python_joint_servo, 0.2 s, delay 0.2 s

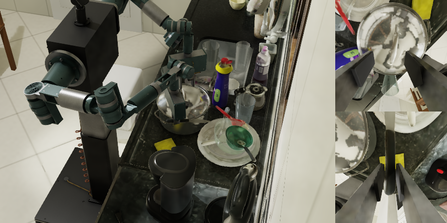R joints 14 75 -5 -82 102 89 35, 484 -155 173, 5 2 -100, 52 -85 0, 17. L joints -155 -107 148 -81 -55 120 -26, 480 28 207, 0 -2 -100, -83 -56 1, 49. Torso joints 157. Base. Head 0 52. Camera 822 -1441 1510, -20 69 -70, 96 28 0
right.servo_j([0.249, 1.304, -0.079, -1.426, 1.778, 1.553, 0.603])
right.gripper.move(0.017)
left.servo_j([-2.710, -1.875, 2.581, -1.414, -0.966, 2.094, -0.449])
left.gripper.move(0.049)
torso.move(0.157)
base.move(0.000, 0.000, 0.000)
head.move(0.000, 0.908)

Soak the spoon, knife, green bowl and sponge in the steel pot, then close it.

right.gripper.move(0.000)
left.servo_j([-2.699, -1.892, 2.571, -1.420, -0.950, 2.124, -0.405])
left.gripper.move(0.050)
head.move(0.000, 0.906)
